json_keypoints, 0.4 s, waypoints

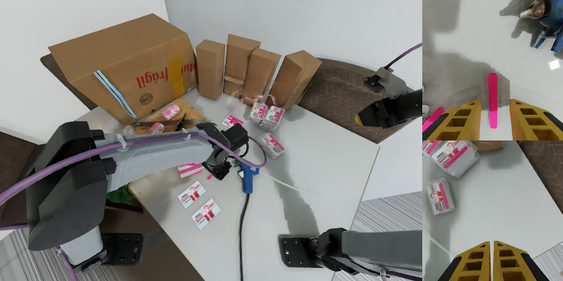R 331 -424 219, 36 14 -92, 34 -94 -1, 0. L 247 -19 20, 8 -7 -99, -69 -73 0, 27. Camera 61 -2 547, 51 1 -86, 1 -100 0
{"right": {"points": [287.5, -440.7, 329.5, 327.8, -414.5, 219.1, 334.6, -433.3, 218.9]}, "left": {"points": [236.9, -10.6, 139.0, 230.7, -36.1, 19.6, 262.9, -2.0, 19.8]}}

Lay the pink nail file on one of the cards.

{"right": {"points": [287.7, -440.8, 329.6, 327.8, -414.5, 219.1, 334.6, -433.3, 218.9]}, "left": {"points": [235.0, -6.8, 131.3, 226.9, -29.8, 11.6, 258.5, 3.6, 11.8]}}
